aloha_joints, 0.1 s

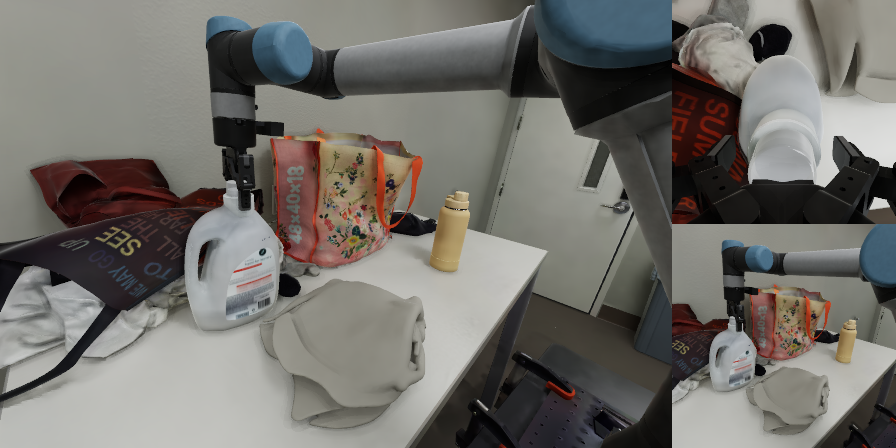R joints -164 -59 59 -91 -90 110, 645 329 262, 0 0 -100, -100 6 0, 85. Camera 116 493 400, 74 -59 -31, -60 -80 7
[-2.856, -1.025, 1.038, -1.583, -1.574, 1.919, 1.00]

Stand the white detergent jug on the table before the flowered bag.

[-2.856, -1.028, 1.038, -1.582, -1.574, 1.919, 1.00]
